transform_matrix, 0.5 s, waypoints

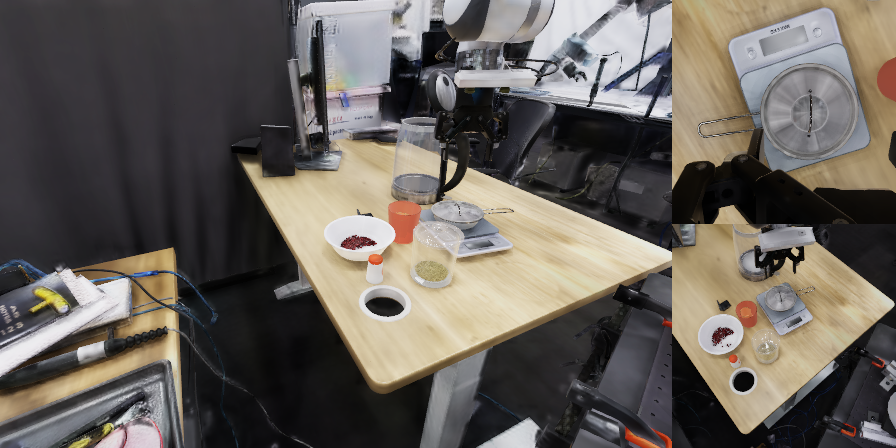R 541 -158 180, -13 13 -98, 72 69 -1, 89. Camera 204 528 418, 66 -58 -49, -67 -75 -2
matrix: -0.676 0.725 -0.134 0.541 0.713 0.689 0.132 -0.158 0.188 -0.006 -0.982 0.180; gripper: 0.089

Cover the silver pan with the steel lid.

matrix: -0.679 0.724 -0.123 0.545 0.713 0.690 0.127 -0.160 0.177 -0.002 -0.984 0.181
